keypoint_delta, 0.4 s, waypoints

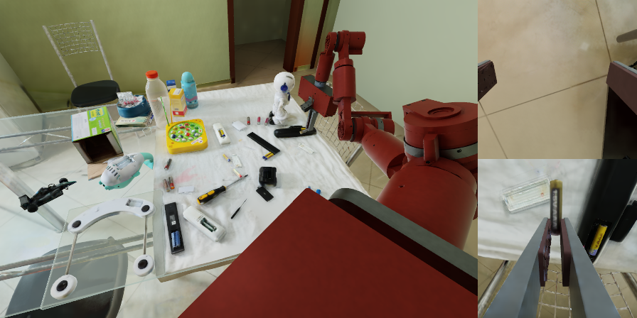R 266 525 705, 0 100 -1, -37 2 93, 7. L -408 1011 -266, -17 97 17, 71 0 71, 94. Base. Head -46 45. Camera 602, -1 70 71, 100 1 0

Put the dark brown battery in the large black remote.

R514500519494500505502499493 L500500500 B500500500 E500500
